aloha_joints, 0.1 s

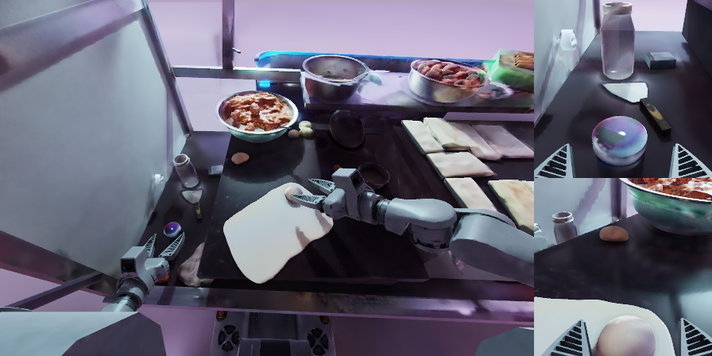R joints -82 -69 -3 -138 51 -23 -1, 437 -82 64, 61 59 -52, 70 -71 1, 79. L joints 102 -5 -24 -111 -7 -3 -21, 329 386 -97, 88 6 -47, 6 -100 0, 87. Base. Head 0 50. Camera 53 23 580, 64 2 -77, 3 -100 0
[1.783, -0.093, -0.416, -1.932, -0.117, -0.056, -0.366, 0.73, -1.430, -1.205, -0.044, -2.414, 0.889, -0.399, -0.022, 0.66, 0.000, 0.000, 0.000, 0.000, 0.878]

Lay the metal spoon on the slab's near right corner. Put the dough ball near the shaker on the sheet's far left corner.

[1.798, -0.092, -0.416, -1.945, -0.121, -0.056, -0.366, 0.73, -1.458, -1.212, -0.019, -2.420, 0.896, -0.399, -0.021, 0.67, 0.000, 0.000, 0.000, 0.000, 0.878]
